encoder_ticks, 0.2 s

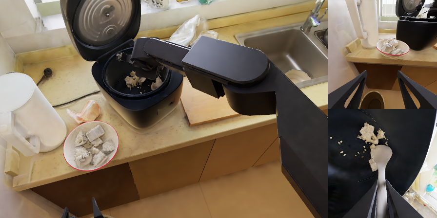R joints -84 -4 112 -29 -72 16 63, 675 -49 164, 38 -24 -89, 77 -45 46, 16. L joints -28 1 10 119 4 -5 -15, 307 253 89, 97 7 -24, 7 -100 0, 71. Camera 113 71 773, 54 -15 -83, -27 -96 0
1091,2006,3326,1719,1233,2233,2767,16,1725,2055,2161,3401,2094,1991,1878,71

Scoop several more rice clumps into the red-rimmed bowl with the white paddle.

1103,2019,3313,1694,1223,2220,2751,0,1725,2055,2161,3401,2094,1991,1878,70
